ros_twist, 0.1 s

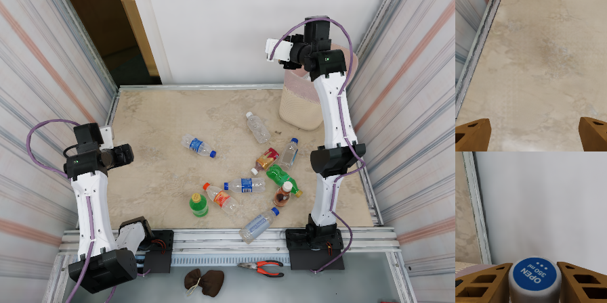R 535 -183 414, 82 31 -47, 53 -12 84, 29. L 230 377 238, 54 17 -83, 30 -95 0, 63. Camera -166 0 962, 49 0 -87, -1 -100 -1

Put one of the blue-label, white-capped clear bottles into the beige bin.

right_twist: {linear: {x: 0.048, y: -0.108, z: 0.003}, angular: {x: 0.42, y: 0.07, z: -0.38}}
right_gripper: {position: 0.024}
left_twist: {linear: {x: 0.000, y: 0.000, z: 0.000}, angular: {x: 0.00, y: 0.00, z: 0.00}}
left_gripper: {position: 0.064}
